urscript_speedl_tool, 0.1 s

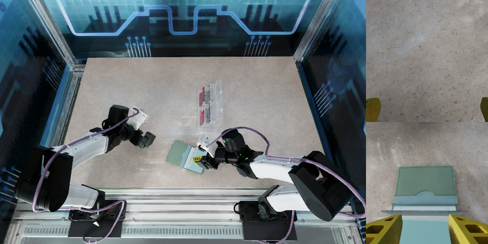R 50 867 371, -78 55 30, 35 0 94, 41. L -171 866 475, 41 75 51, 78 -1 -62, 93. Camera 933, -1 86 51, 100 1 0

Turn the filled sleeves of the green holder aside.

speedl(in_tool([-0.009, -0.013, 0.040, -0.07, -0.07, 0.05]), a=5) # right
rq_move(139) # right
speedl(in_tool([0.000, 0.000, 0.000, 0.00, 0.00, 0.00]), a=5) # left
rq_move(0) # left
